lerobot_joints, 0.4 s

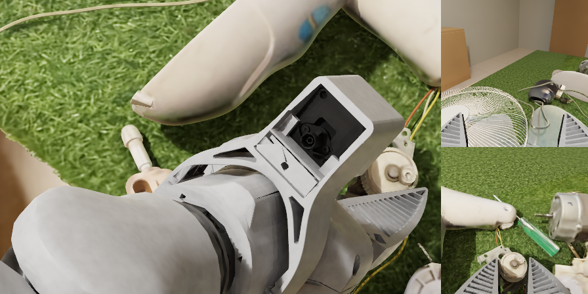R joints 1 -21 -33 -55 6 -46 43, 763 -134 63, 49 42 -76, 66 -75 2, 35. L joints 126 -14 -6 -164 3 16 -16, 345 259 194, 94 0 -34, 1 -100 1, 119. Camera 666 -386 796, -1 35 -94, 100 0 -1
{"right_j1.pos": 0.6, "right_j2.pos": -21.3, "right_j3.pos": -33.4, "right_j4.pos": -55.5, "right_j5.pos": 5.9, "right_j6.pos": -46.3, "right_j7.pos": 43.4, "right_grip.pos": 29, "left_j1.pos": 125.9, "left_j2.pos": -14.3, "left_j3.pos": -5.7, "left_j4.pos": -163.6, "left_j5.pos": 3.1, "left_j6.pos": 16.2, "left_j7.pos": -16.0, "left_grip.pos": 99}

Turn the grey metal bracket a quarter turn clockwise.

{"right_j1.pos": -8.9, "right_j2.pos": -13.4, "right_j3.pos": -20.8, "right_j4.pos": -71.5, "right_j5.pos": 7.6, "right_j6.pos": -65.7, "right_j7.pos": 21.0, "right_grip.pos": 19, "left_j1.pos": 125.9, "left_j2.pos": -14.3, "left_j3.pos": -5.7, "left_j4.pos": -163.6, "left_j5.pos": 3.1, "left_j6.pos": 16.2, "left_j7.pos": -16.0, "left_grip.pos": 99}
